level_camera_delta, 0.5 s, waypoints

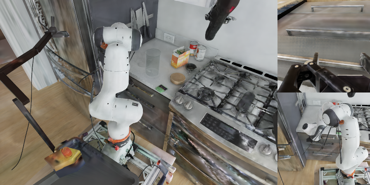R -77 929 1070, 43 90 9, -65 23 73, 81. Camera 845, 0 69 72, 100 0 0

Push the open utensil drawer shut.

R514508518499500499501
